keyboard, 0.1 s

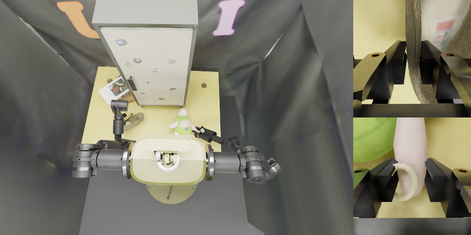R 175 1375 334, -56 69 45, 68 7 73, 29. L -433 1337 381, -11 99 -9, 64 0 -77, 14. Camera 1421, 1 95 31, 100 -1 0

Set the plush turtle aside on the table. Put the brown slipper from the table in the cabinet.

R> a20 f2 s5 l1 x29 L> x14
